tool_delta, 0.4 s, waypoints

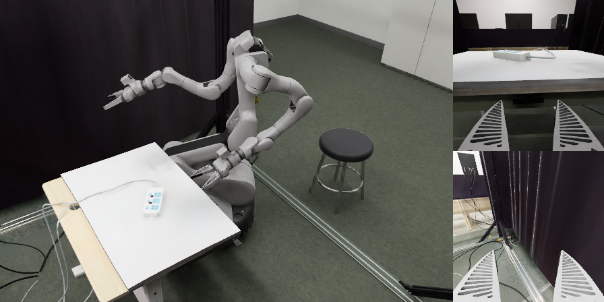R -692 1078 2077, -91 41 -6, -6 -1 100, 119. L -139 1226 1519, -81 31 -49, -52 0 85, 99. Base. Camera 1187, 0 56 83, 100 0 0

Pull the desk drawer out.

L497496524501499500486
